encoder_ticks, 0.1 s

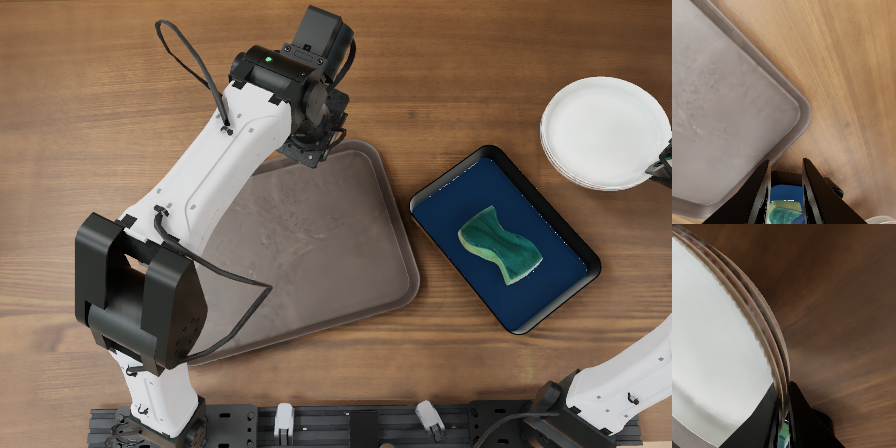R joints -37 114 91 -64 -20 9, 349 -435 116, 25 25 -94, -67 -66 -35, 7. L joints -27 113 99 -60 0 -88, 395 50 160, 24 -14 -96, 84 -47 27, 22. Camera 32 24 890, 30 1 -95, -2 -100 -1
1628,3350,3087,1321,1819,2151,7,1739,3330,3169,1362,2048,1050,22

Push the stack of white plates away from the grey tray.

1563,3358,3042,1355,1819,2113,3,1739,3330,3169,1362,2048,1050,23
